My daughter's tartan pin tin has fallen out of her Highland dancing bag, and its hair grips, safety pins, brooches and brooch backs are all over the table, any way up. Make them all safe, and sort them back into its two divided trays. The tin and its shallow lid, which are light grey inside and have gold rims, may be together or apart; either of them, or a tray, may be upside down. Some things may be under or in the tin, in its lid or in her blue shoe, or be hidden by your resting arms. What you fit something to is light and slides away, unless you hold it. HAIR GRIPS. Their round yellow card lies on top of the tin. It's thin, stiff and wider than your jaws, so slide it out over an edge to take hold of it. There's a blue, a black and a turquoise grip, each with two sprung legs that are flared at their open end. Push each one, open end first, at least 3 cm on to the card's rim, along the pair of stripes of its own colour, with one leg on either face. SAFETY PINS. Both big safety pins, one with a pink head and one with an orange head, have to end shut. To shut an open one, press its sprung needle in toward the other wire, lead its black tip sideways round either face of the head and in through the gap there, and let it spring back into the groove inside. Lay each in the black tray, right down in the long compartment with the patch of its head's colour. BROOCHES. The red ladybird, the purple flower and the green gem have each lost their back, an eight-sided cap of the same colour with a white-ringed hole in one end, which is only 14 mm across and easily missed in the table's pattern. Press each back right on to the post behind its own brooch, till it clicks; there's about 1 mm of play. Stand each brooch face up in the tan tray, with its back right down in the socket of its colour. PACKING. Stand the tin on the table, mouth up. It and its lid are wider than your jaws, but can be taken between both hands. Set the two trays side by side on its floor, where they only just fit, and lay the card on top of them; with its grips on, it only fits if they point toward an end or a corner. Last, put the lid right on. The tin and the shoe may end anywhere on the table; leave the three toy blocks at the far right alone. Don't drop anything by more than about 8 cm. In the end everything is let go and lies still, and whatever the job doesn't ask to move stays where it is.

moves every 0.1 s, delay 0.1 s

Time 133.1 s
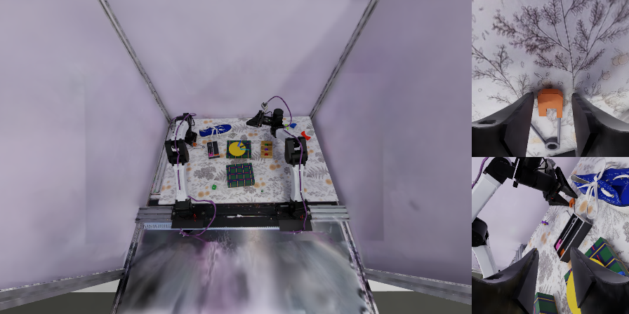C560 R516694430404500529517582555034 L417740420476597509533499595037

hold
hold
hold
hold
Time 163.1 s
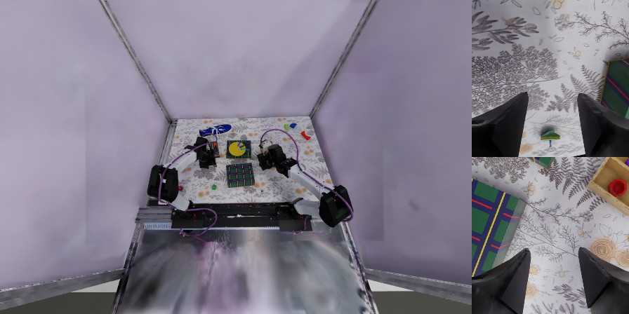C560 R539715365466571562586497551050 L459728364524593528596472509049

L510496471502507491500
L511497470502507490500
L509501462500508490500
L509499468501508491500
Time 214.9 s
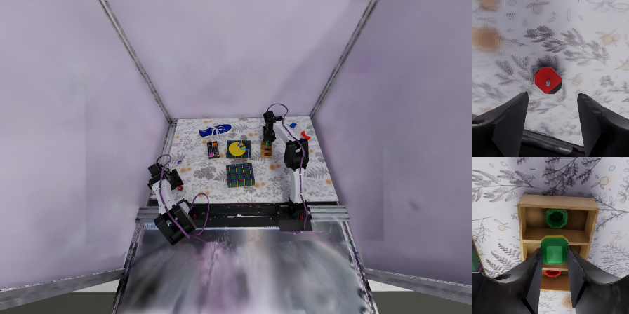C560 R553728412503595531600497499026 L408728334492591541587486547049

R503504513501506501490
R504503511501506501490
R504502508501505501490
R503500506501505501490
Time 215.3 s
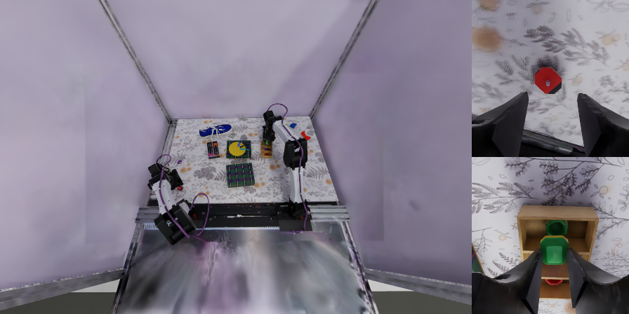C560 R553730414503595531600498496026 L408728334492591541587486547049

R502498506501504501490
R502498506501504500490
R502498506501504500490
R502499504501503500490
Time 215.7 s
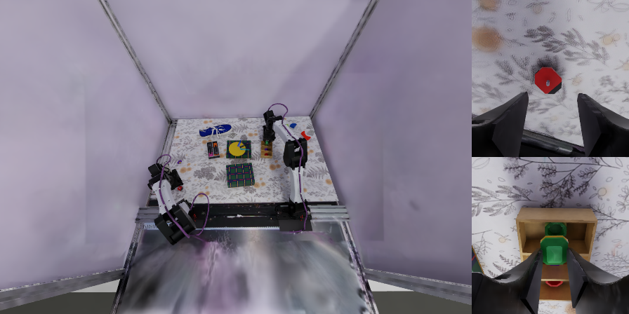C560 R553729415504595532600498495026 L408728334492591541587486547049

R502501501
R501501499
hold
hold
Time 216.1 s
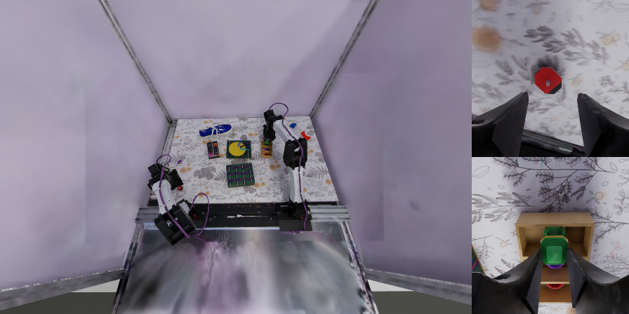C560 R554729416504594532600498493026 L408728334492591541587486547049

hold
R500505499
R501508499
R501509499499500500490
R501511499
R501512499
R501512499
R501512499
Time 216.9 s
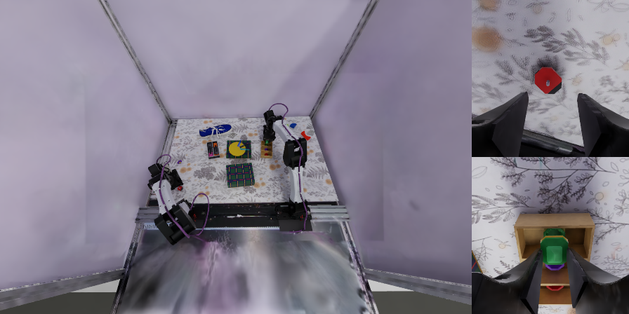C560 R554730416505595532600498492026 L408728334492591541587486547049

R501512499
R500512500
R500510500
R500509500
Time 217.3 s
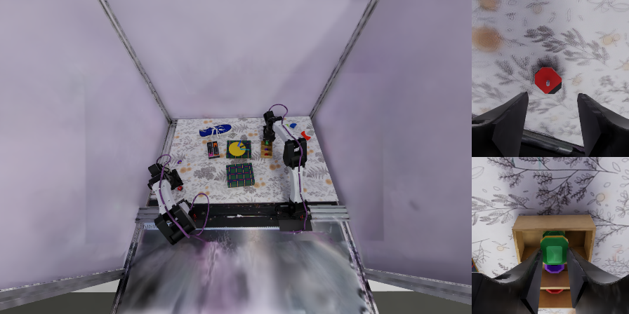C560 R554732416505595532600498492026 L408728334492591541587486547049

R500507499
R501507498
R501505498
R500502500
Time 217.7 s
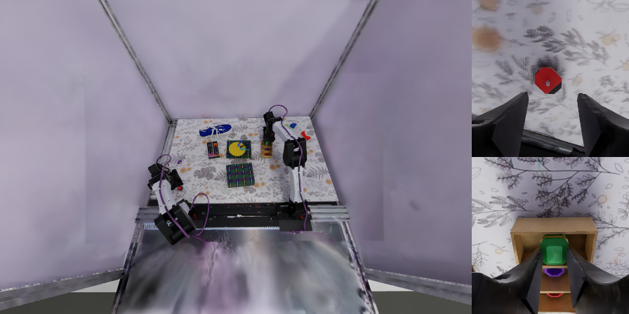C560 R554734415505595531600497492026 L408728334492591541587486547049

R500498502
R500498502
R500498501
R500498500
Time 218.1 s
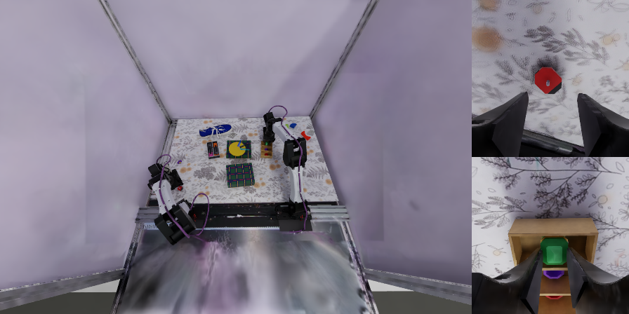C560 R554734416505595531600498492026 L408728334492591541587486547049

R499498500
R499498500
R499498500
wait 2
R500501500
R499503501
R499505501
R499507501
R500507500
R500507499
R500506499
